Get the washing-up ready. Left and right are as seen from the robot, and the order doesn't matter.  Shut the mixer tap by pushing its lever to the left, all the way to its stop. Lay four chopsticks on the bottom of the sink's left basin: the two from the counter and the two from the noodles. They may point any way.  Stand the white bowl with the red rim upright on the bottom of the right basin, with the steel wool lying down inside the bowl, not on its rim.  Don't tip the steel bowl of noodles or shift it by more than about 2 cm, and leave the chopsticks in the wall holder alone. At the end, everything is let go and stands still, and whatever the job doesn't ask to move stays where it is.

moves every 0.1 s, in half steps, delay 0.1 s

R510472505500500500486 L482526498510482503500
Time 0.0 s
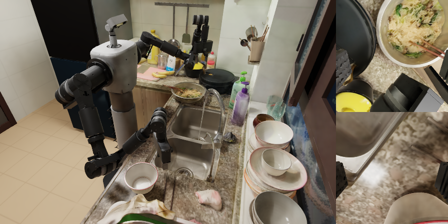C534 R493694423501600500533499406080e434682414 L562639621496600499412496453080e550642659

R521450510500500500487 L465548492520466508500
R538440516500500500477 L452570486526458512494e495526510
R544442522500500500481 L445578484528450513494e497522527
R557472532497506474478e515490505 L447580494532448512493
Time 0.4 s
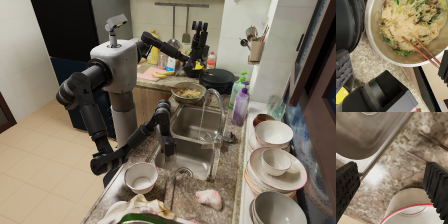C534 R498684425501600500533499406054e440678415 L554650619489599512429500430077e549646659

R566504540491512448483e473538512 L445582490532450512494
R562536541490514444479 L444582486531448514493e496518525
R564552547490514444484 L444582486531448514495e498506535
R565556549490514444480 L447580496534446511494
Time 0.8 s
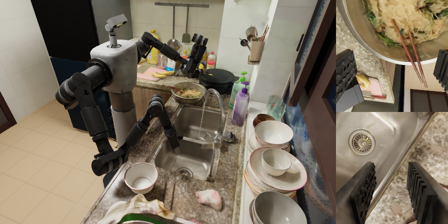C534 R514683434537593493520484403026e437678414 L542667617472592526462514409069e547652662

R551562522483516447485e415270314 L445580490532448512495
R566562518487514454486e477368419 L452568490526456512495
R584562527490510461490e516468496 L461556491521464511500e490524512
R591552526493502486500 L478530493511482507500e497506510
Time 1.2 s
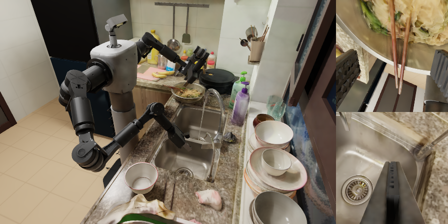C534 R530692441567572481502473404000e426656392 L531681615454583532495533406063e545658666

R601542531 L496508500
R585532522
R566526518 L500498496
R533516509 L500498496
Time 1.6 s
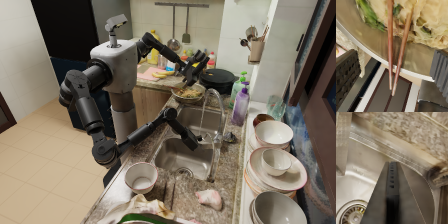C534 R548699446569569479500471404000e436660400 L530684616451581532499536407063e545659667

R506508504 L500498496
R498506501
R499506498
R497508499
R497508499
R498504501
hold
R498502511 L484522508
R496502525 L468544516502504499500
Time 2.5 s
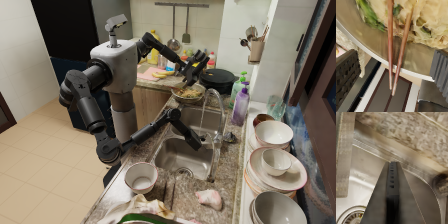C534 R551700447569569479500471404000e439661403 L529685615451581532499536407063e544660668

R495502534 L461554521
R496502536 L463552520
R496502536 L468548522
R497500537 L472546521
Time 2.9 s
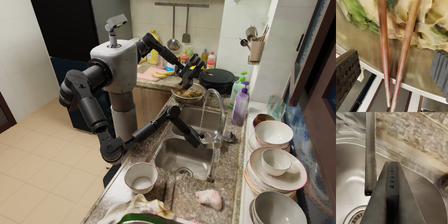C534 R551700452569569479500471404000e441662406 L522694619452581533497536407063e541666671

R497500537 L483526513
R495500538 L493508505
R496500523
R500500511
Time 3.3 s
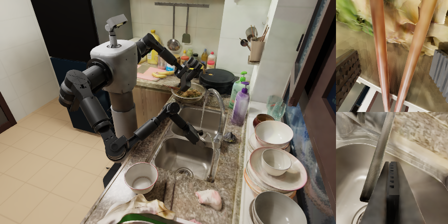C534 R550700458569569479500471404000e444663409 L520699621452581534497537407062e539669674

hold
hold
hold
L500500500499502498460
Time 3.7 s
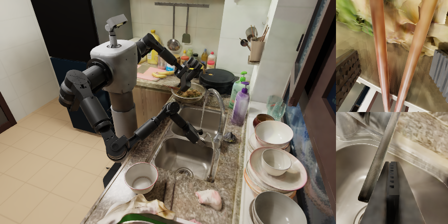C534 R550700459569569479500471404000e444663410 L520699621452581534497537407062e539669674

R500500504 L500500500499502498460
R500500506 L500500500500500500460
R500500506 L500500500500500500472
R500502504 L500500500500500500486
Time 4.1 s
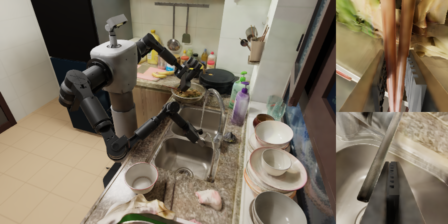C534 R550700460569569479500471404000e445663410 L520699621452581534497537407012e539669674

R500500506 L500500500500500500491
R500500506e506488498 L500500500500500500491
R500500506e507486495 L500500500500500500491
R500500504
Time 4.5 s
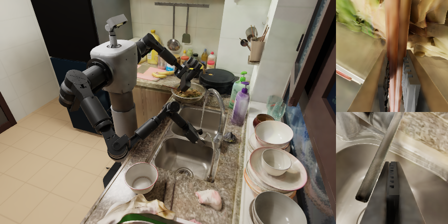C534 R550701460569569479499471404000e445663410 L520699621452581534497537407010e539669674

R500498506
R500500500
hold
hold
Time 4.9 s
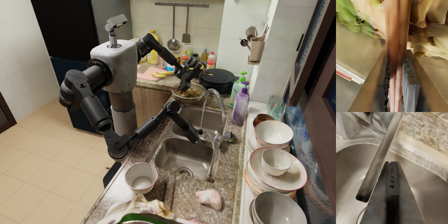C534 R550701460569569478499471404000e445662410 L520699621452581534497537407010e539669674

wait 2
R475484490 L505470496
R453468481 L510440492
R432448461 L520422480
R420438444 L526416471
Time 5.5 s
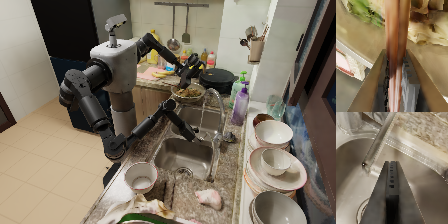C534 R543697460569570480501471404000e442658405 L520692620452581534496537407010e541665672

R414430434 L545440437492490490491
R413428432e449282402 L562468407487480481491
R414426427 L564490391486478480491
R415410408490502497500e435112479 L566502384484480480491
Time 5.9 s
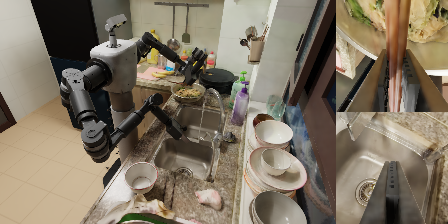C534 R525685451568571483502475403000e432631391 L531682606456586525509532406010e546657662

R409414403497510499514e416130539 L565506382485480482491
R399422394501516504506e410128616 L566504384487478481491
R398442384512530510500e385258576 L568504383487478481491
R400458379523544517500e362396512 L568504383485480482491
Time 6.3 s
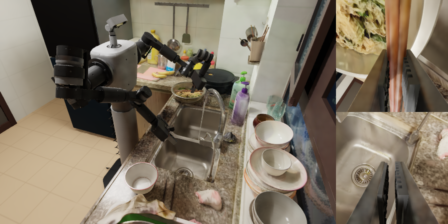C534 R506675437564575482496480402004e418572394 L545684582466594509528519406010e546653649

R408486401535548519513 L564514385484478480491
R411500413537546519513 L563522387486476480491
R409506414537546519512 L551562417491486488491e478524446
R409506414539548520507e368572448 L537598444496496495491e473542457
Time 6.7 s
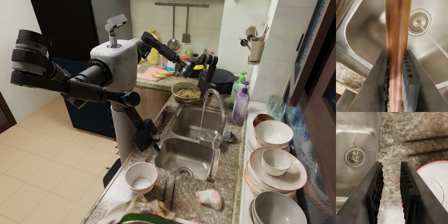C534 R485674418545588484466500406017e392563391 L560689559480598494544504410010e545651637

R410508416539548520510e372586453 L522626466
R409510420538546518508 L517630481
R412510422537544519509 L514634491
R414508423537544519506 L513634489
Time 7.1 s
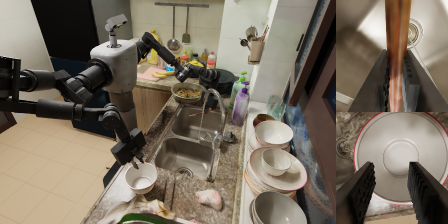C534 R465676401526596497436515425031e368578383 L567713552482598492546501411010e540659631

R433506439528536513506e435566490 L514634491
R451506454521526510500e455554493 L513634489e467536461
R477504479512512504500 L511630490e465524451
R495502493 L505624485
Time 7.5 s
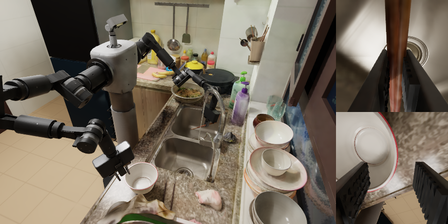C534 R452677389517598511419520445039e356588381 L571741550483598493545501411010e535665625

L507596491
L504570492
L502532493
L496504495
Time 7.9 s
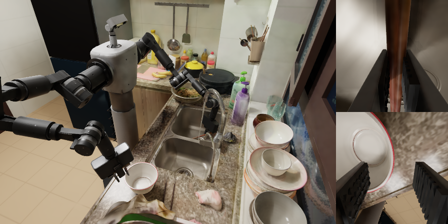C534 R452677389517598511419520445039e356589381 L572760549481598493546502411010e530665615

hold
hold
hold
hold
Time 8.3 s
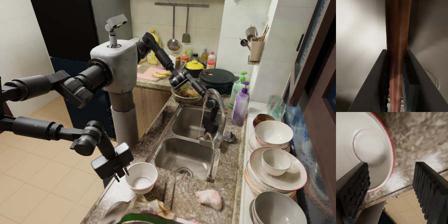C534 R452677389517598511419520445039e356589381 L572759548481598493545502411010e530664614

R503522501 L502500499500500500521
R508546504 L500500500500500500521
R507562506 L500500500500500500512
R505566509 L502498499
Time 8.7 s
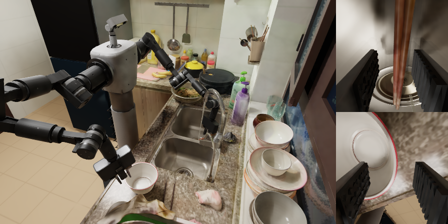C534 R454683389519598512419522446039e358590380 L572760548481598493545502411030e530664614

R503558509
R503552508
R501530504e512512493
R499510503e501512497
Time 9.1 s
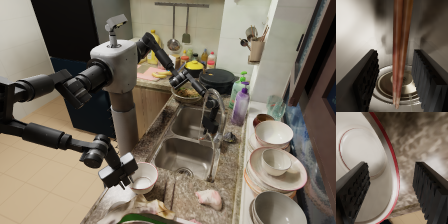C534 R455693391518598511419521445039e363590379 L572760548481598493546502411030e530664614

hold
hold
hold
R499500498500502500460 L499470503
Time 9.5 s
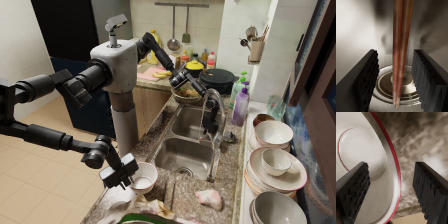C534 R455694391518598512419521445039e363591379 L572760548481598493546502411030e530664614

R500500500500502500460 L500438504
R500500500500500500476 L505404507
R500500500500500500492 L505382509
R500500500500500500492 L507372508
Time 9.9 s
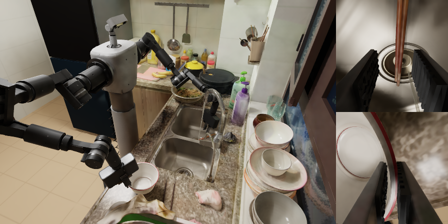C534 R455694391518598512419521445008e363591379 L571744548481598493546503411030e533664620

R500500500500500500492 L508366505
R501472504 L513388500494516489505
R501442508 L513410495489532483505
R518418525499496498492 L511436496487546477507
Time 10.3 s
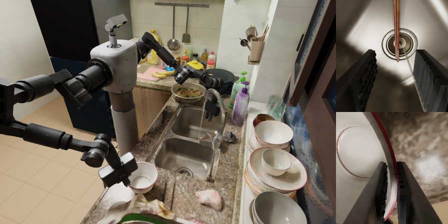C534 R454691391516598511419520445008e363590379 L573719548485598492538498407033e538659626

R533406543499492498492 L511448494486554473506
R555438569499480498492 L511452496487554471509
R572472591499470498492e591472499 L511452496485554471507
R571494602499468503492e611480500 L511454494486556473508e504514533
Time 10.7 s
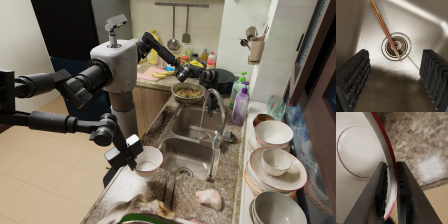C534 R463676402517598513424522438008e369584381 L574708547499599485497484401045e541658633

R573500605501470502492 L512454493486556473506e500518528
R573500605500468500492 L507454489484554474509
R573500605498468501492 L510454492485554471507
R575498605499468503492 L511454496485556471508
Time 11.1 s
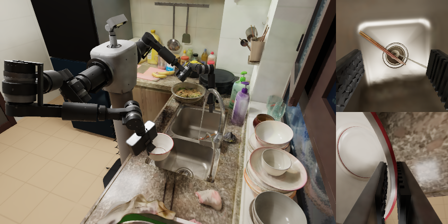C534 R478675424513598516440521423008e392580382 L577698544510595471453479414057e542660640

R575500605499468503492e623506527 L511454496486554473506e503506537
R575500605500470500492e620518531 L513454495486554473508e501510532
R574500609502470499492 L509456488484554474507
R573498607500468500492 L510464488484554474509
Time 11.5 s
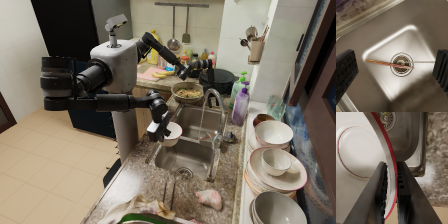C534 R494674445510598519458521412008e416579389 L579688542514589456418485445069e544660647

R573498607498468501492 L512470485486554473506
R572500604500470500492e609530560 L515474467483542476506
R569500600501472502492e600538559 L519478446482534479500
R551502581501478502492 L521508411481518488500
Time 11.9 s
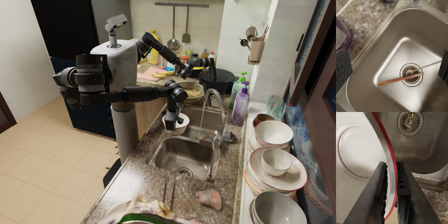C534 R508673465505598520478520405008e438582400 L581683536510580441402498480079e544660651

R537502561500484500492 L521534384480502497500
R519500529500492500492 L517544377483500500500
R506500511 L514548382483502500500
L510536405487500499500e470514424
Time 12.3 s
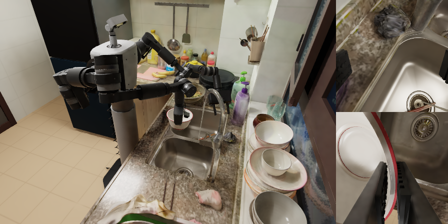C534 R515674475503598520487520403008e448585408 L587688513511570429401500485080e541662638

L505528428490500502500
L500512460494500502500
L498502488
hold
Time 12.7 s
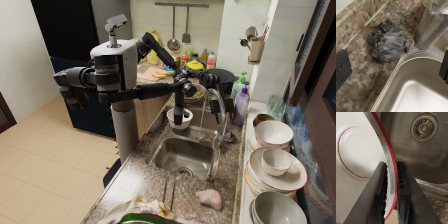C534 R515674475503598520487520403008e448585408 L589694502511566426401499484080e537664628

hold
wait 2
L505504483497502499500
L509508467493504498500
L512510462494502500494
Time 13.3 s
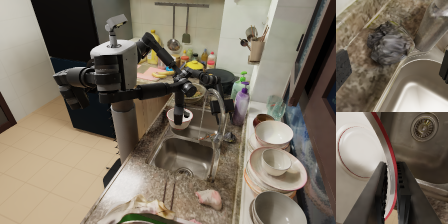C534 R515674475503598520487520403008e448585408 L589694499511565425401500485080e536663626

L510510462494502500494
L507508461493502498495
L508508463494502500500
L508506465494502500495e500468470
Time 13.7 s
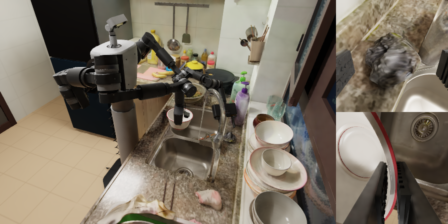C534 R515674475503598520487520403008e448585408 L592696492510561421401500487074e534661619

L510504464494502500495e502464470
L512510470495502498495
L507512466496502500500
L505522468496502500495
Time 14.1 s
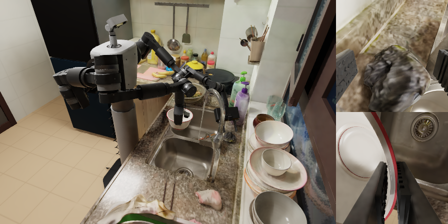C534 R515674475503598520487520403008e448585408 L594699485510557418401500489069e533655612

L505524468494502500500
L501534485
L495534493
L497522499
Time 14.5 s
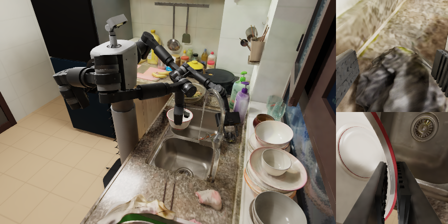C534 R515674475503598520487520403008e448585408 L596705482509554417401501490065e530647602

L497504499
hold
hold
hold
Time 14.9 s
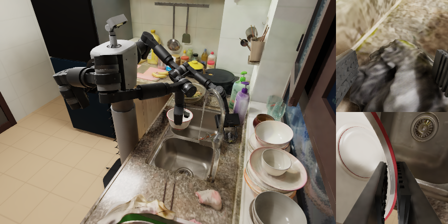C534 R515674475503598520487520403008e448585408 L595707482509554417401500489065e529645600

L499500498503498501500
hold
hold
L501500504500498500500
L500502506500494500500
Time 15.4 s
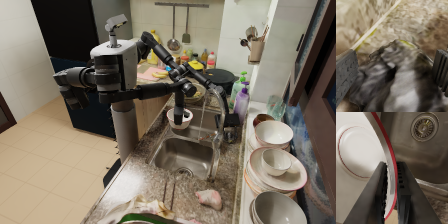C534 R515674475503598520487520403008e448585408 L595706481509555417401499489065e529645601

L498502507499492498500e517574558
L493522515501496497500
L502514516502492499500
L500504513502488499500
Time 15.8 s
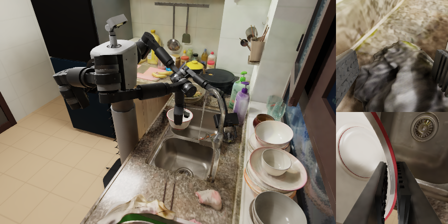C534 R515674475503598520487520403008e448585408 L594706482513554417401499484065e531656609

L498508518502486499500
L498508518502486499500
L499510520502486499500
L498506518500484500500
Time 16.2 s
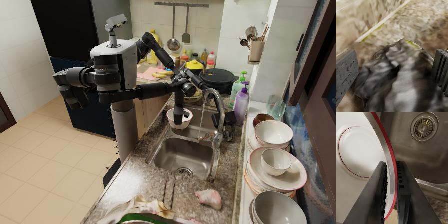C534 R515674475503598520487520403008e448585408 L594706485522555419404499474065e533662617

L498478511500492500500
L498450505
L498442511500500500507e502504512
L495452521500498500507e501516519
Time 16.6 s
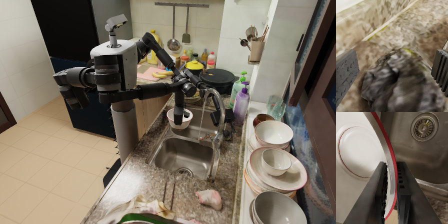C534 R515674475503598520487520403008e448585408 L593700487525555420405500469067e534665621

L493466526498498501511
L493474528500500500509
L498486518
L501496504
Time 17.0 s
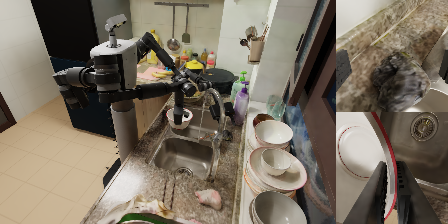C534 R515674475503598520487520403008e448585408 L592693492525555420405500469080e534667626

hold
hold
L500500500
hold
hold
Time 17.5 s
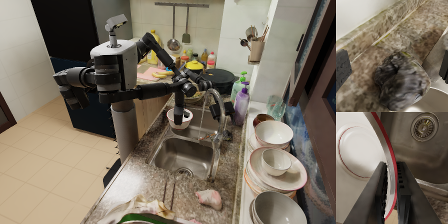C534 R515674475503598520487520403008e448585408 L592693492526555420405499469080e535666626

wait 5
L498504494502508499500
L498510490504516500500
L502508489506518500493
L502506489504516500493
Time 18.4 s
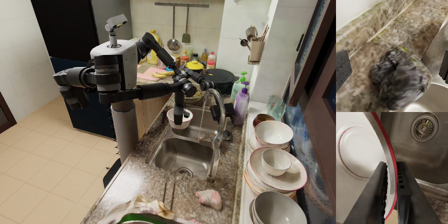C534 R515674475503598520487520403008e448585408 L592696492519557420403500476078e536663625

L500504487504516500492
L501508487505518502494
L501510487505514502495
L500514487503510501500
